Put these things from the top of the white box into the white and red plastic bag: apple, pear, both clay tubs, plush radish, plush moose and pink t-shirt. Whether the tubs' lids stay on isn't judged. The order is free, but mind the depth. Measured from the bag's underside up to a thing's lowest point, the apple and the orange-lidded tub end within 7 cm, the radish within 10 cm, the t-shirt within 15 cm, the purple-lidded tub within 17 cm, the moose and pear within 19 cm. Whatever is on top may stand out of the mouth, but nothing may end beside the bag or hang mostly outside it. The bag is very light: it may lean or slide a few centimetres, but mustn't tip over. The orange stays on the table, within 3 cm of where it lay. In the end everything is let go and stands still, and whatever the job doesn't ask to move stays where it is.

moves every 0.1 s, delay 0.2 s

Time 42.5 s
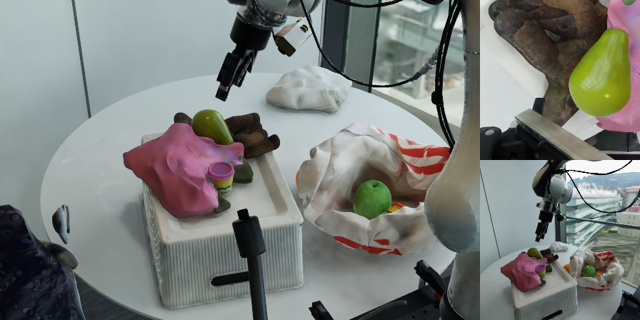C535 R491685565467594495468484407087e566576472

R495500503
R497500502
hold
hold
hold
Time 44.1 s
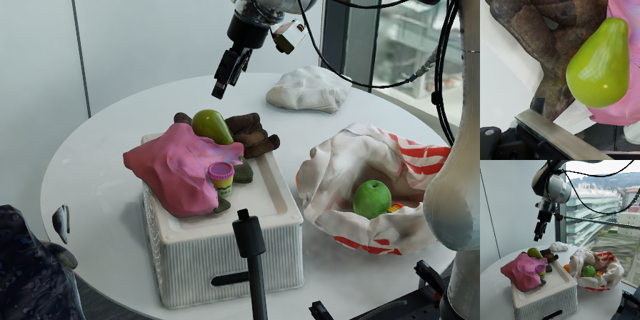C535 R489685566465593491474481405087e565578475

R485533495501491500500
R486529500502493500500
R487526503502496500500
R488523505503498500500
R488520506503499500500
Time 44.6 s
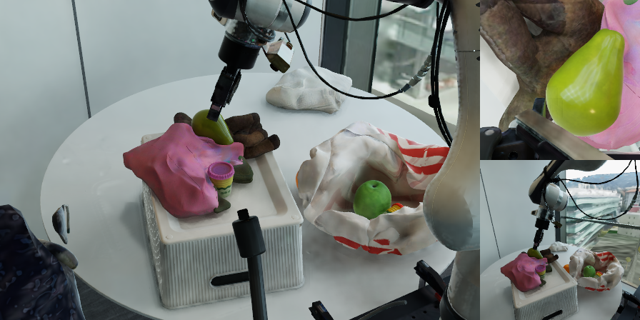C535 R485695560466593484486479403087e563581479

R489518506503499500500
R490516506
R491514506
R491514506503500500500
R491514506503500500500
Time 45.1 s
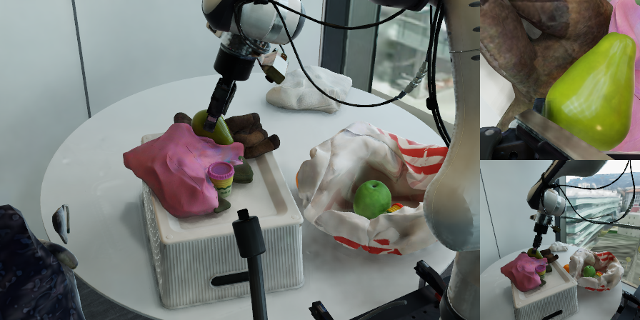C535 R483701560467593484487479403087e561583481

R491512505
R492510506
R492508506
R493506506503500500460
R494506506503500500460
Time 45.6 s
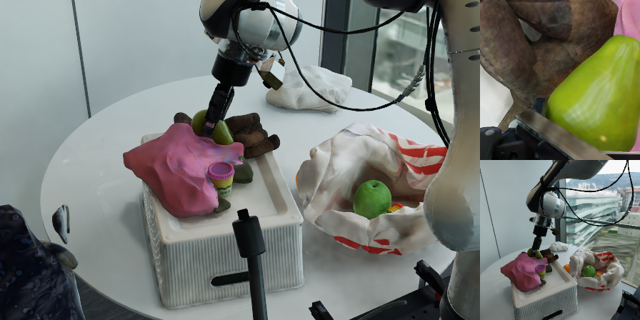C535 R482703559467593484487479403087e561585482

R494505506503500500460
R494505505503500500460
R494505504502500500460
R495505503501499500460
R497504502501499500460
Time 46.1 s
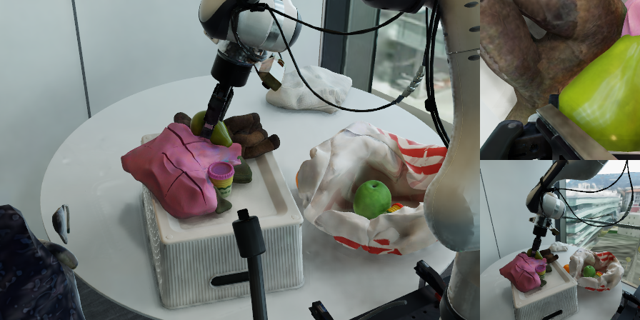C535 R481704560466593486487480403067e560585482

R498503502
R499503501
R500502501
R501502501
R501501501
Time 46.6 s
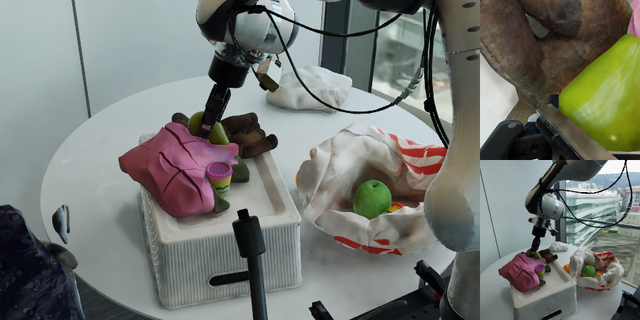C535 R480705561466593486488481403067e560585482

R501501500
R501501500
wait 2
R502477500
R502454500
R515438496499502499490
R530427489498504499490
R546440483497507498490
R558458477496510498490
R564477471495512498490
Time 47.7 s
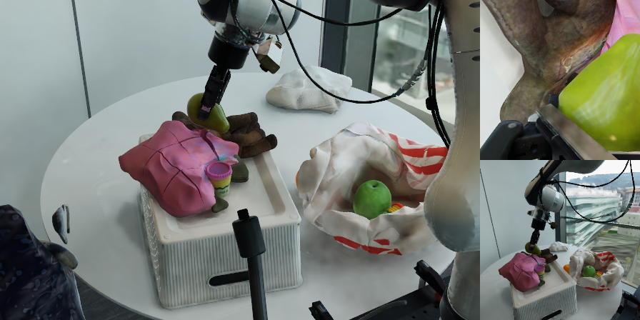C535 R481692563466593488488483402067e562582479

R552487471494510499490
R549491471495510499490
R549490471496510500490
R553490471496511500490
R544489475497510501490
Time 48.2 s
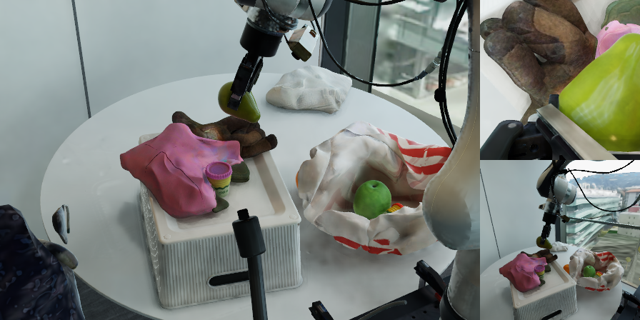C535 R497687560467594489478481404067e569574471

R546489475498510501490
R547489475498510501490
R552490473498510501490
R543490476498508501490
R544490475498508502490
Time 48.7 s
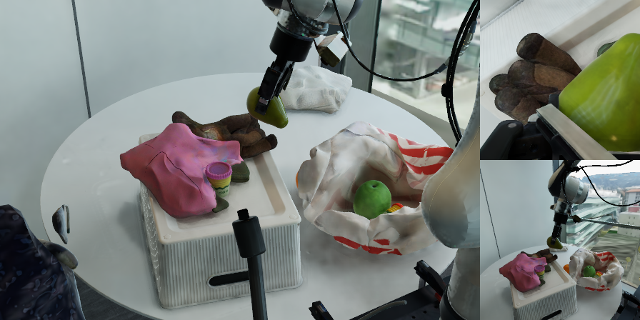C535 R512687556467594490468479407067e574570465

R545490475498509502490
R550491473499509502490
R541491476499507502490
R542491475499507502490
R543491474499508502490
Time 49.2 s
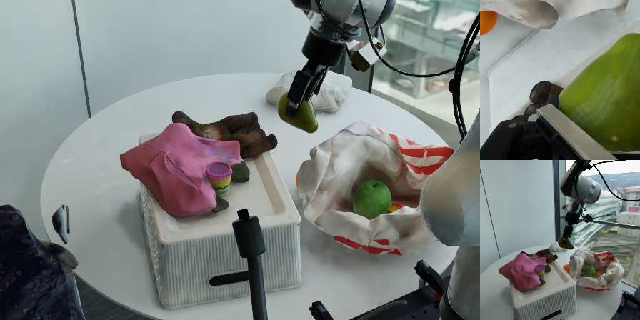C535 R527688552467594491459478411067e578567458

R548492473499509502490
R540492476499507502490
R541495476499509502490
R541499475499510502490
R545503474499512502490
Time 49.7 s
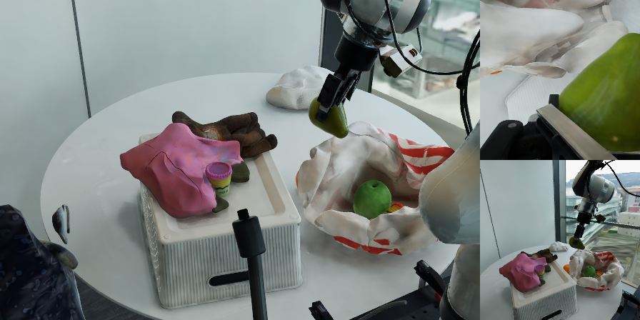C535 R542688549467594493451477416067e582565453

R536502476499510502490
R530511479499507502490
R524520481500504503490
R523530483500502503490
R518525485
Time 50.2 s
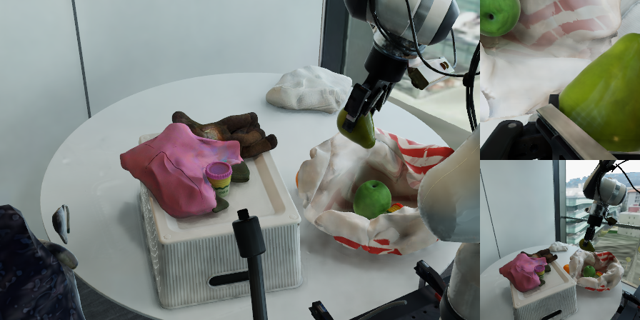C535 R555692545467594495443476421067e585564450

R513530489
R507534493
R504541494
R502533494
R500536494
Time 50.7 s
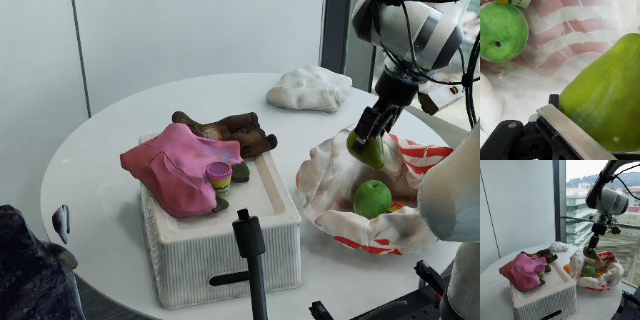C535 R560704543466594496442476422067e584566456

R497536497
R495540499
R495530500
R494532503
R493534507
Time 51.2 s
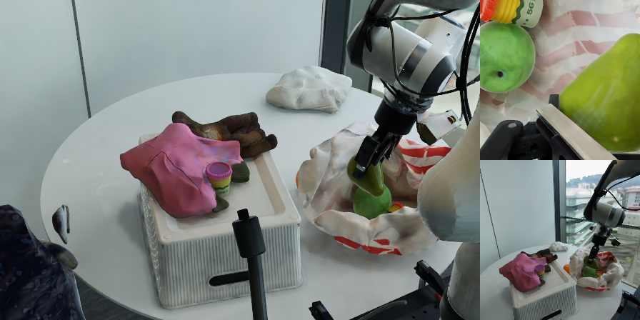C535 R561719542467594495442476422067e581570467

R493525506
R492526508
R492523508
R491521509501501503490
R493514507501501503490
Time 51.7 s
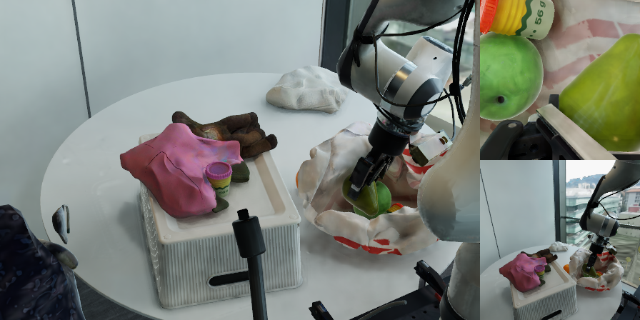C535 R560732544468594495443476422066e578577478

R494511506501501503490
R494508506500502503490
R495507506500502504490
R495506505501502504490
R495505505501502504490
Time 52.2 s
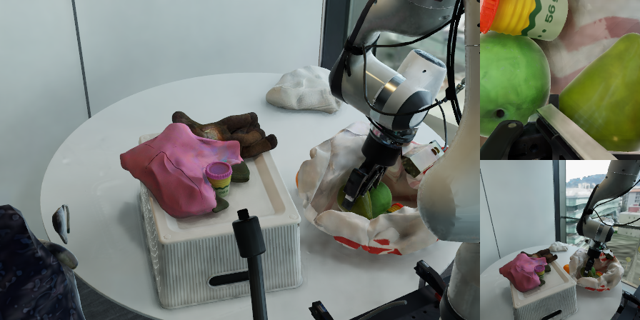C535 R558739546468595495443476421066e576582485

R495504504501502503490
R495503504500502503490
R495503503500502504490
R495500502500502504515
R496498501500502504515
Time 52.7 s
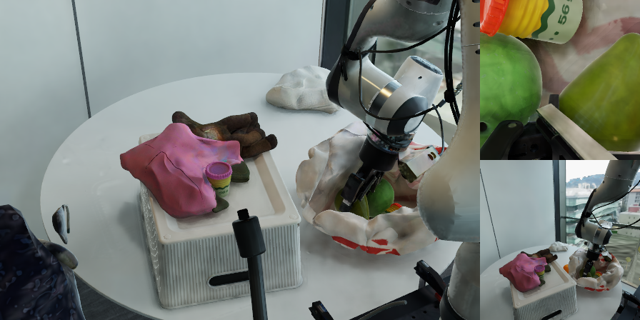C535 R557743547468595495443476422066e576585488

R497497500500501503515
R497497500500501503508
R497496500501501503500
R497495500501502503500
R498495499500502503500
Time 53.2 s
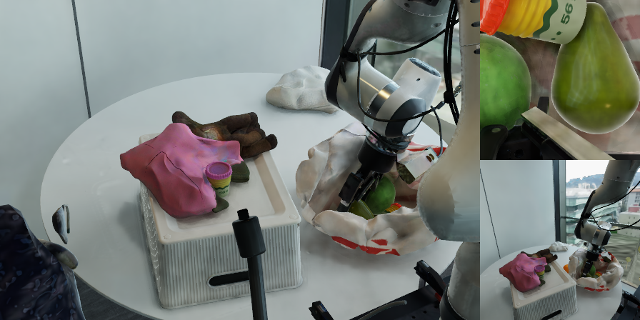C535 R556744548468595495443476422081e576586489

R499495499
R500495498
R499495498
R499495498
R499496497
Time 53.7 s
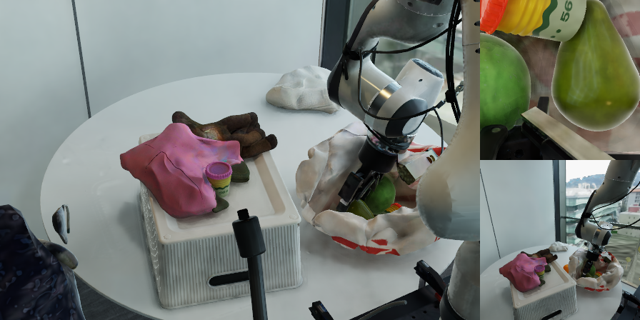C535 R556744548466594496442475422081e577586489

R499496497
R499497497
R500498497
R501499497
R501500497
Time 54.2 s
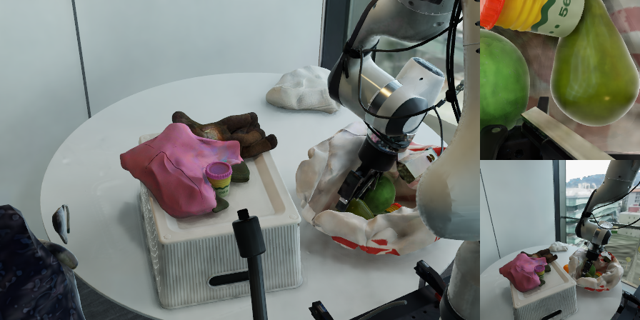C535 R556743549465594496442475422081e577586489

R501500498
hold
hold
hold
hold
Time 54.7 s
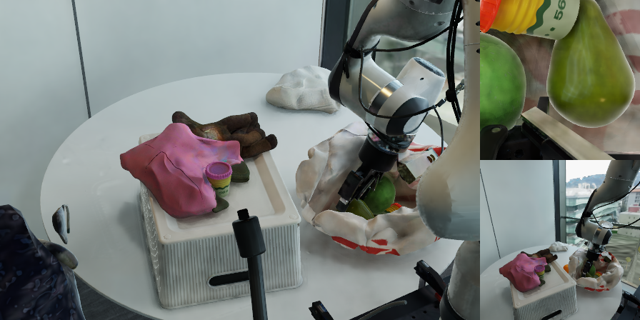C535 R556743548465594495442475423081e578584488

R506479494
R511458487
R514437483
R514423481
R509417482
R504416483
R499418484
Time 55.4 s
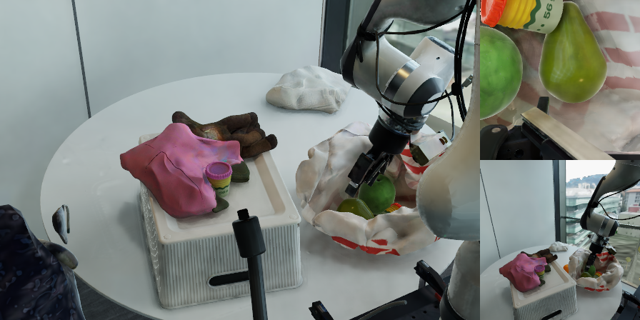C535 R560728546464593495443474422081e580576477

R496420486
R485426486500501498500
R475432486
R464450487501496494500
R458466488503491491500
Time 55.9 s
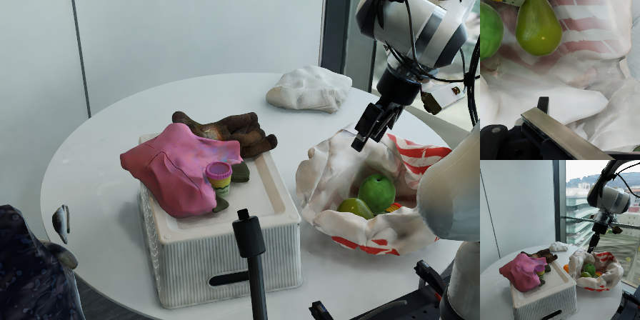C535 R558698542463593495444474421081e585564452

R461481491503490490500
R459492493503490490500
R458498495503491491500
R455500498503491491500
R466500504503494493500
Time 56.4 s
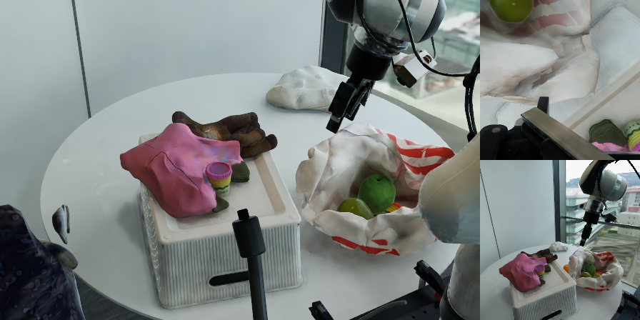C535 R544686536471595494453480414081e585562440

R463499507504494493494
R460500509504493493494
R452502509505492492500
R459503511504495494500
R456504511504494494500
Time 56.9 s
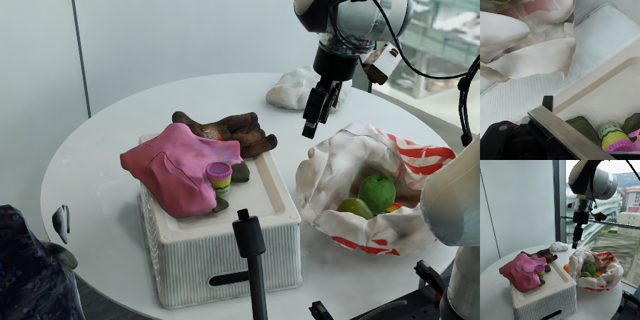C535 R531685532479598493463486408075e583562440

R454504511504493494500
R448504510504492493500
R456504510503495495500
R453504509503494495500
R452504508503493495500
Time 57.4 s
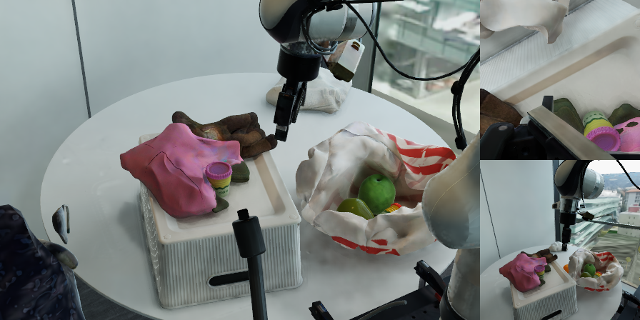C535 R518685530487599495473491404075e579563443

R449503508504493494500
R455503507503495495500
R458503506502495495494
R463503506501496495494
R466503507501497496500
